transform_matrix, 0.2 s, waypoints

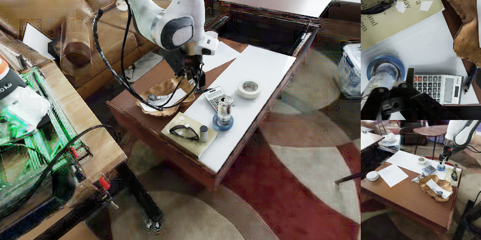R 536 -138 193, 1 2 -100, 25 97 2, 78. Camera 153 -603 725, 33 53 -78, 77 -63 -11
matrix: -0.967 0.255 0.008 0.536 0.255 0.967 0.021 -0.138 -0.002 0.022 -1.000 0.193; gripper: 0.078

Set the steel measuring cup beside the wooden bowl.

matrix: -0.967 0.253 0.001 0.486 0.253 0.967 0.001 -0.066 -0.001 0.002 -1.000 0.197; gripper: 0.077
